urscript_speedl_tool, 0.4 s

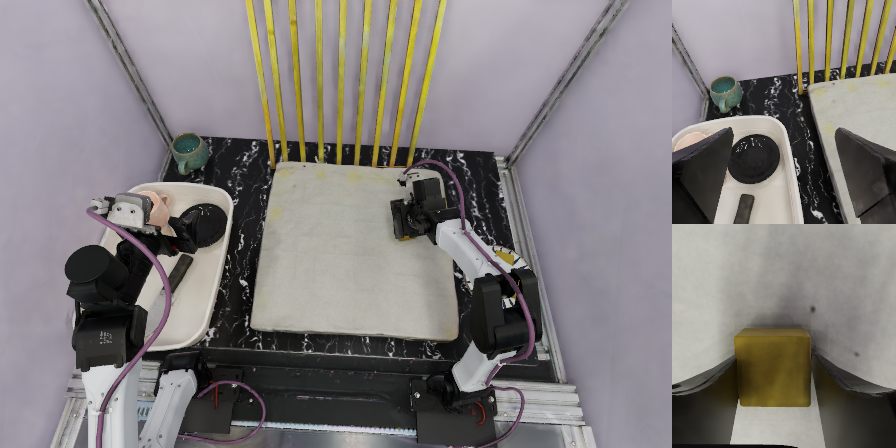R 215 892 495, -13 82 56, 97 0 23, 55. L -296 595 362, 17 2 99, 98 6 -17, 87. Camera 985, 2 87 49, 100 -2 0

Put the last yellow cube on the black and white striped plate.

speedl(in_tool([0.002, 0.000, 0.000, 0.00, -0.01, 0.00]), a=5) # right
rq_move(118) # right
speedl(in_tool([0.000, 0.000, 0.000, 0.00, 0.00, 0.00]), a=5) # left
rq_move(0) # left
